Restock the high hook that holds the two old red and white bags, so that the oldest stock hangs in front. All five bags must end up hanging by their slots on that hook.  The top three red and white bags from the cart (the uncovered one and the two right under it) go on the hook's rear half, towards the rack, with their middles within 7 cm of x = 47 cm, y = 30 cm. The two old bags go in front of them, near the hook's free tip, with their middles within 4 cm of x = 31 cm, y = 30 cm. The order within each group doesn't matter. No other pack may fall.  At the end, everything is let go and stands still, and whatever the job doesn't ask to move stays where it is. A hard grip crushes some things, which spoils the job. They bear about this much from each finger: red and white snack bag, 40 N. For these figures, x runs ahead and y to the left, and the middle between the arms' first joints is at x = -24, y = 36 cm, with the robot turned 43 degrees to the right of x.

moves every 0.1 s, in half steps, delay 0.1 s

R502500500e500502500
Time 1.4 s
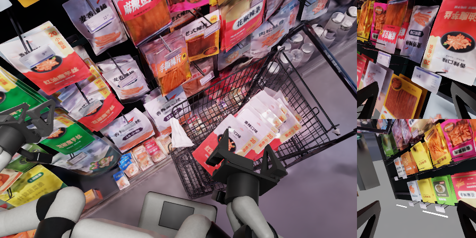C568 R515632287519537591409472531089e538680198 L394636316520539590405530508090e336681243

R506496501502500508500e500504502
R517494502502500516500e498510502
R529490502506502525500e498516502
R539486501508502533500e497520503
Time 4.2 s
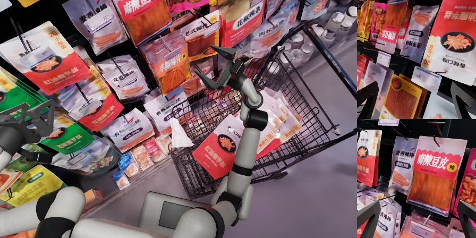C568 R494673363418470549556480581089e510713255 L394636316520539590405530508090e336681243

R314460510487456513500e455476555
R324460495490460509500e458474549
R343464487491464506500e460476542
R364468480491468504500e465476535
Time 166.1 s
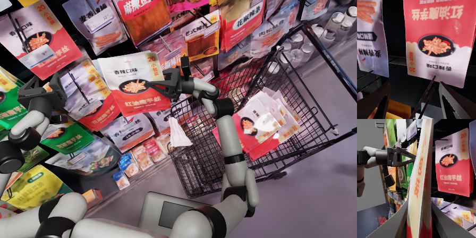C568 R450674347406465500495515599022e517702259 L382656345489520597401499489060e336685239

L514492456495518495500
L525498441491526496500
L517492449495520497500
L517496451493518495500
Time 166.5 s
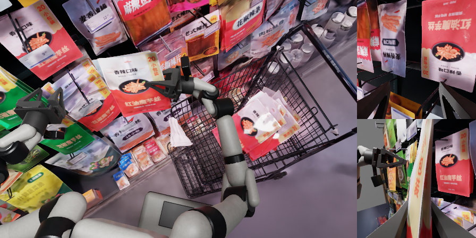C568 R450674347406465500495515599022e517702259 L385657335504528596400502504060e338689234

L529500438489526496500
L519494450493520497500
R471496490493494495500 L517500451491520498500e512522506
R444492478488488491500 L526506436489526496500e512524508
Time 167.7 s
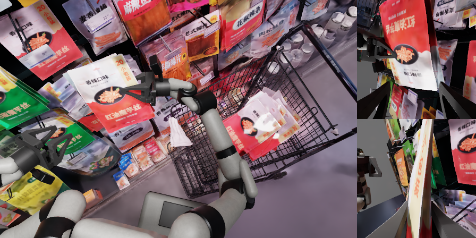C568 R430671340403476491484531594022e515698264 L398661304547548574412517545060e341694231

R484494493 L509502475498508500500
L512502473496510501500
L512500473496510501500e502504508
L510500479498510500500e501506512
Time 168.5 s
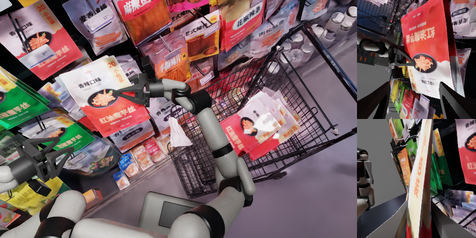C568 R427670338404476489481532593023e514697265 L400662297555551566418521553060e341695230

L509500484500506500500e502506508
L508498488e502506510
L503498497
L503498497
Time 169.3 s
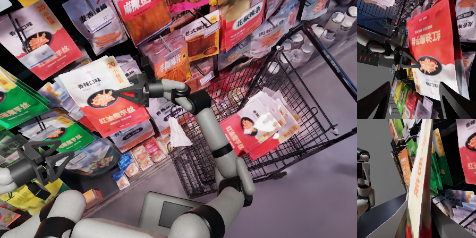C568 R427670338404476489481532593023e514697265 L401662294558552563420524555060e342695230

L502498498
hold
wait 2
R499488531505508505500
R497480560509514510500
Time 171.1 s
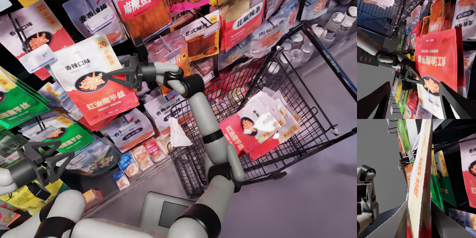C568 R421656344407466484473529592023e506692274 L401662294558551563420523555060e342695230

R453492474492500500500e475526498
R453494482491508496500
R465492481493504497500
R468488479494502499500
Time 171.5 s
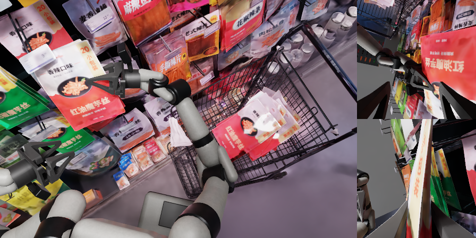C568 R412655340406467488477534591023e502696274 L401662294558551563420523555060e342695230

R472490486491508498500
R467492483491506498500
R480494484
R485492489496502499500
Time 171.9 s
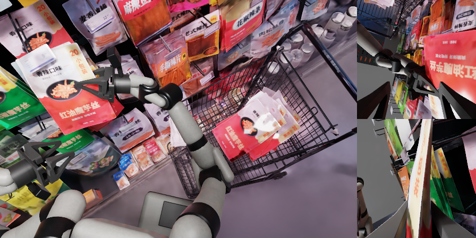C568 R405653337405468494482538590023e499698273 L401662294558551563420523555060e342695230

R486492491496504499500
R483492488496502501500
R484494485496500501500
R487494489496500499500
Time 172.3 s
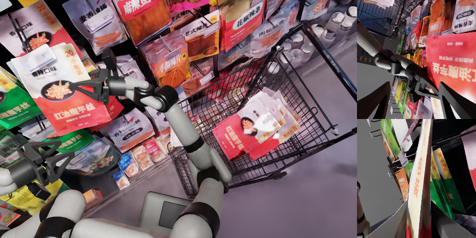C568 R402652336405469498485541590023e498700273 L401662294558551563420523555060e342695230

R487494489496500499500
R485492489496500499500
R489494488
R496494491
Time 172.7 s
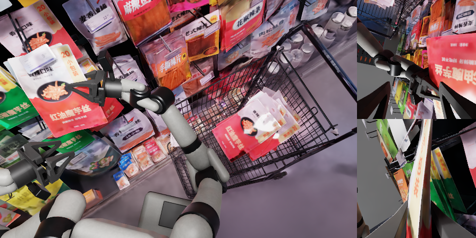C568 R400652335405470501487543589023e497700273 L401662294558551563420523555060e342695230

R499498494
R499498494
R499498494
R499498494
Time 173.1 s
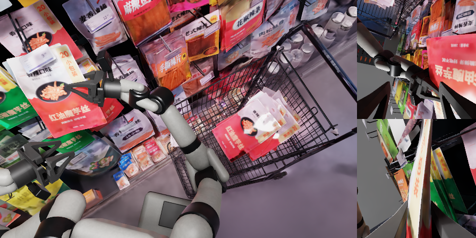C568 R400652335405470501487543589023e496700273 L401662294558551563420523555060e342695230

R499498496
hold
hold
hold
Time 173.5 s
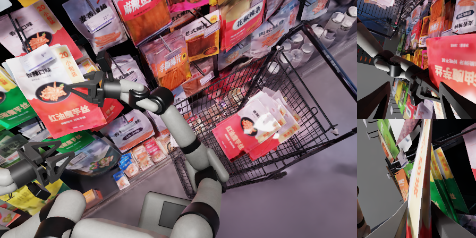C568 R400651334405470500486544589023e496700273 L401662294558551563420523555060e342695230

R498502502
R495504507
R494508512
R495510515
R495506513
R492502512
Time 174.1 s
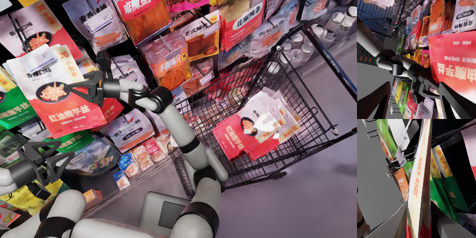C568 R399653336405470500486545588023e496700274 L401662294558551563420523555060e342695230

R490500509
R490500509
R492502510
R492502510
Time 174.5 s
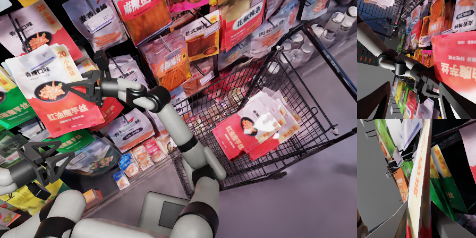C568 R397654337405470500486545588023e494700274 L401662294558551563420523555060e342695230

R495504513
R497504515
R498502511
R499500506
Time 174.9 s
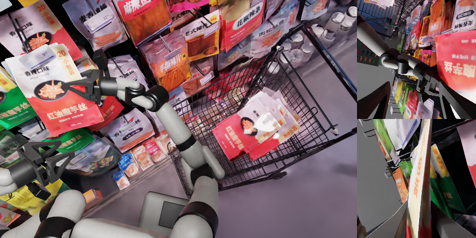C568 R395655338405470499486545588023e493699275 L401662294558551563420523555060e342695230

R501496504
R501496504
R501496506
R501496506
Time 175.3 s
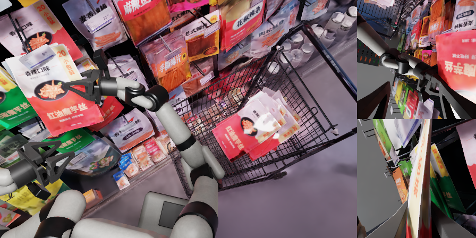C568 R395655338405470500486544588023e493699275 L401662294558551563420523555060e342695230

R501498504
hold
hold
R499502506504502501500
R498504511509502502500
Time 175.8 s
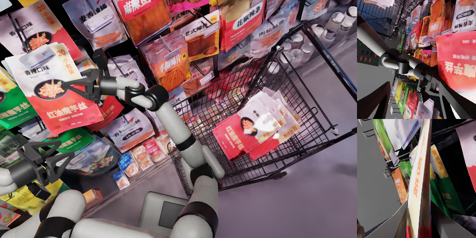C568 R395655339405470500486543589023e493699275 L401662294558551563420523555060e342695230

R497504513511502502500
R495504513511502502500
R494502512511502502500
R494502512511502502500
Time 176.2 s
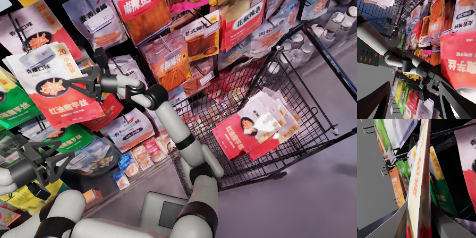C568 R395657342405469499487537592023e493698276 L401662294558551563420523555060e342695230

R494500512511502504500
R493502514511502504500
R495500513511502502500
R495500513509504502500
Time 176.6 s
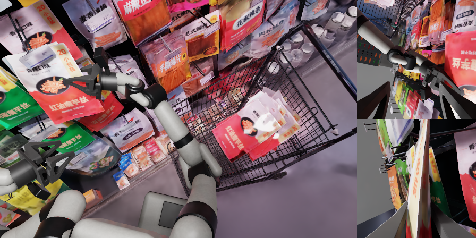C568 R394658344406467497487529595023e491698276 L401662294558551563420523555060e342695230

R495500513509504502500
R493502516511502502500
R496500511506502501500
R498500509506502501500
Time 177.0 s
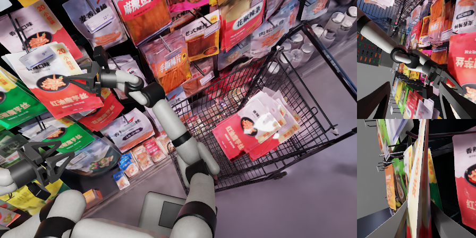C568 R393658346406467496488523597023e490697277 L401662294558551563420523555060e342695230

R496500511509502502500
R495502513509500504500
R495502513509500504500
R497502513511502502500
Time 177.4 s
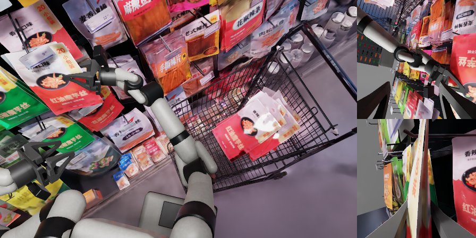C568 R392659348406465494487517598023e488696278 L401662294558551563420523555060e342695230

R498500511506502501500
R498500511504502501500
R499502515507502503500
R498502517509502504500
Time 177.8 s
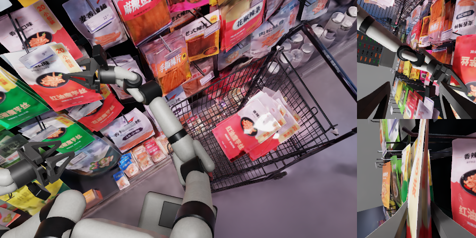C568 R391659349407465492487512598023e486695279 L401662294558551563420523555060e342695230

R498502517509502504500
R498502517509502502500
R499502515506502501500
R500500510
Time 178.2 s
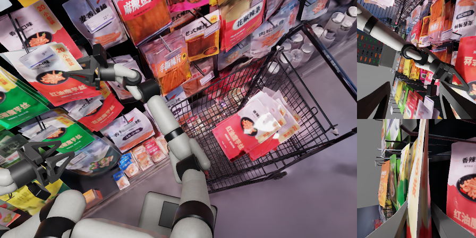C568 R391660352408463489487504599023e483694280 L401662294558551563420523555060e342695230

R501500506
R503500503
R503500503
R503500503
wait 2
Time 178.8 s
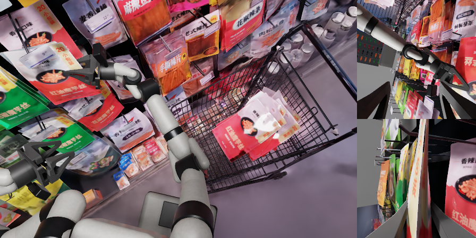C568 R391660352408463489487503599023e483693281 L401662294558551563420523555060e342695230

hold
R500504502
R500502502
R500502502500500500528
R500502502500500500528
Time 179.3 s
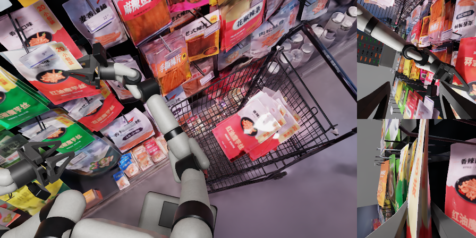C568 R391659353408463490488503599027e483693281 L401662294558551563420523555060e342695230

R498506500500500500519
R498512498
R498512498
R498510498
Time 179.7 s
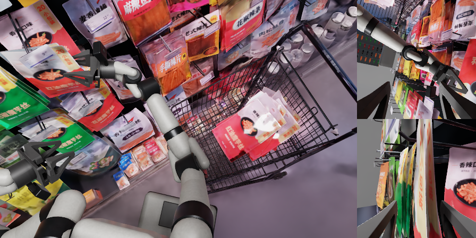C568 R391658353408462490488502599049e483693281 L401662294558551563420523555060e342695230

R498508498
R528510504
R555512506
R574520512
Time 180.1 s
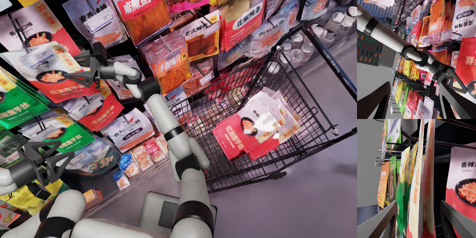C568 R391658352408463489487502599049e483693281 L401662294558551563420523555060e342695230

R582528516
R549524507
R550520505
R562518502500500498500
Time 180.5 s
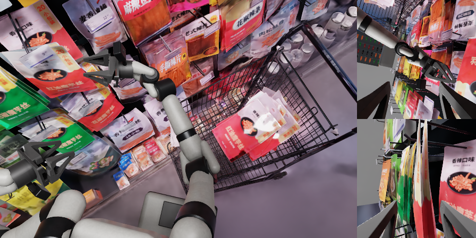C568 R405662354408463489488501599049e491695278 L401662294558551563420523555060e342695230

R567516507
R572514508497504497500
R570500500497504497500
R572490502
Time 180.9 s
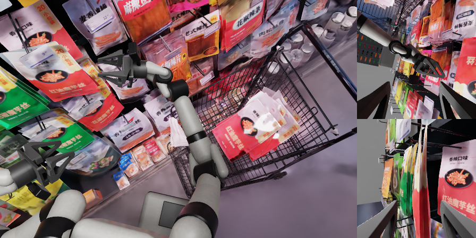C568 R416663354407463490489501599049e496696276 L401662294558551563420523555060e342695230

R550498503
R537500500500500498500
R534496498502500498500
R540494503
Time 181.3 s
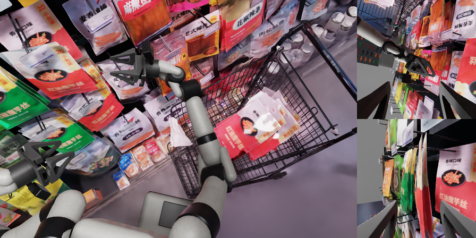C568 R425662355407464491490501600049e501696274 L401662294558551563420523555060e342695230

R533500503e510506491
R527496500500502498500e506506492
R520496499
R516504500
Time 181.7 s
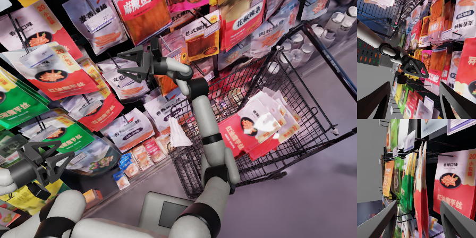C568 R431659355407464491491499600049e503696273 L401662294558551563420523555060e342695230

R521506503
R521504501
R518502500
R515502501
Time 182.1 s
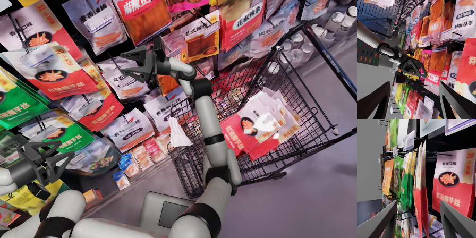C568 R433660355407465492492499600049e504696273 L401662294558551563420523555060e342695230

R511502502
R506502501
R504502499
R504502501
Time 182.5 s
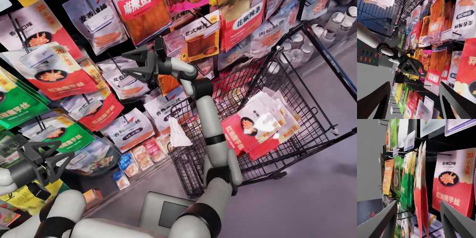C568 R434660355407465492492499600049e505696273 L401662294558551563420523555060e342695230

R504500501
hold
hold
hold
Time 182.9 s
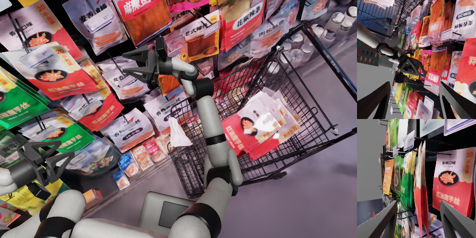C568 R435660355406466492492500600049e505696273 L401662294558551563420523555060e342695230

hold
hold
hold
hold
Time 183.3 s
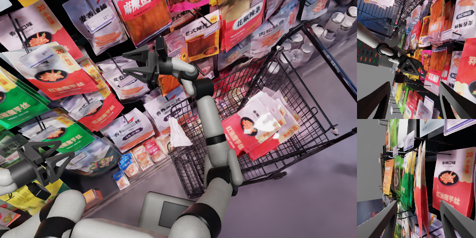C568 R435660355406466492492500600049e505696273 L401662294558551563420523555060e342695230

hold
hold
hold
hold
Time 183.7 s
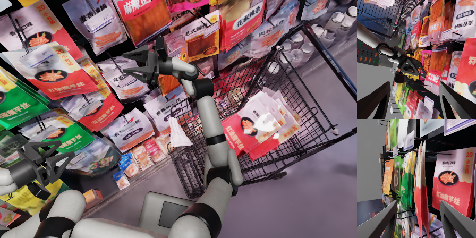C568 R435660355406465492492500600049e505696273 L401662294558551563420523555060e342695230

hold
hold
hold
hold
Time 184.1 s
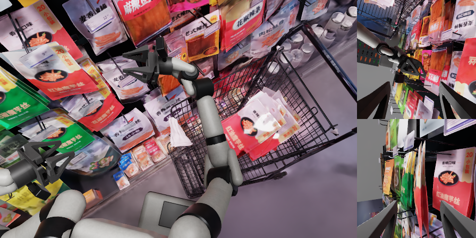C568 R435660355406465492492500600049e505696273 L401662294558551563420523555060e342695230

done
